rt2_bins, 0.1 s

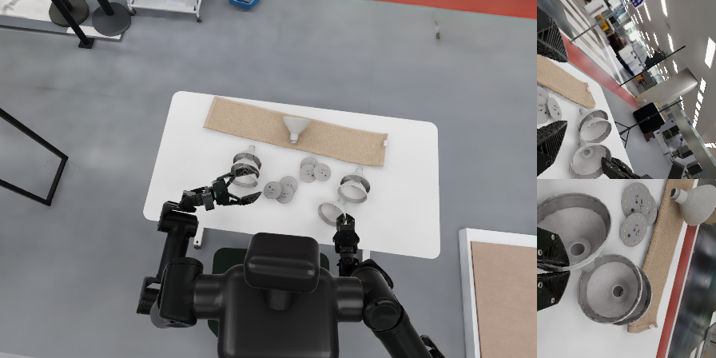R 293 -271 71, 82 -14 -56, -2 -98 20, 5. L 375 56 217, 29 -95 -9, -84 -21 -49, 68. Camera 13 33 1354, 31 -1 -95, 2 -100 1

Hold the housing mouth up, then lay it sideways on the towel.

0 127 127 136 128 128 128 255 128 128 128 128 128 128 78
